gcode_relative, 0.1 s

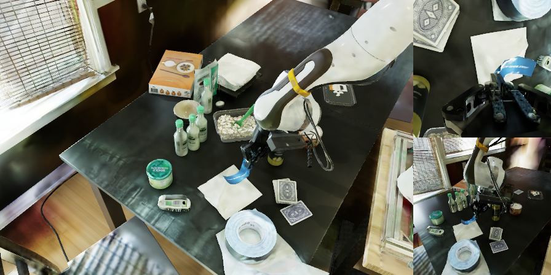R 523 147 97, 19 31 -93, 55 75 36, 8. Camera 356 819 955, 30 -61 -73, -90 -44 0

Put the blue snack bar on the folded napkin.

G91 G1 X-0.7 Y5.3 Z-6.2 A0.3 B-0.3 C0.6 S0.5
